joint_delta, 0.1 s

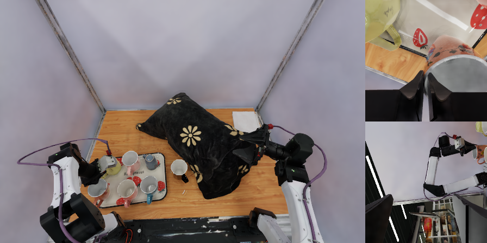R joints -17 53 48 3 -79 99, 229 -194 370, 46 89 0, -17 9 -98, 80. L joints 33 80 64 -75 15 93, 194 420 124, 12 -23 -97, -86 -51 1, 6. Camera -66 33 891, 62 -3 -79, -4 -100 1

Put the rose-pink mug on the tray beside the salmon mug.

R500500500500500500501 L504487479513527505494
